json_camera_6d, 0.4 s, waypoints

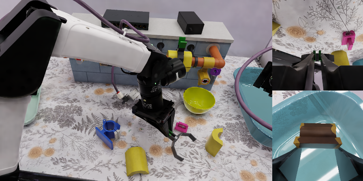R 522 -6 712, 54 -5 84, 75 49 -45, 70. L 88 120 546, 16 77 62, 62 -57 55, 14. Camera 519, 4 -72 -69
{"right": {"position": [0.522, -0.006, 0.712], "rotation": [0.391, -0.871, -0.298, 0.748, 0.489, -0.448], "gripper": 0.070}, "left": {"position": [0.088, 0.120, 0.546], "rotation": [-0.770, -0.291, 0.567, 0.616, -0.567, 0.546], "gripper": 0.014}}

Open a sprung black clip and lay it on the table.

{"right": {"position": [0.516, 0.019, 0.716], "rotation": [0.420, -0.877, -0.232, 0.742, 0.479, -0.468], "gripper": 0.030}, "left": {"position": [0.074, 0.139, 0.558], "rotation": [-0.791, -0.292, 0.537, 0.602, -0.521, 0.604], "gripper": 0.000}}
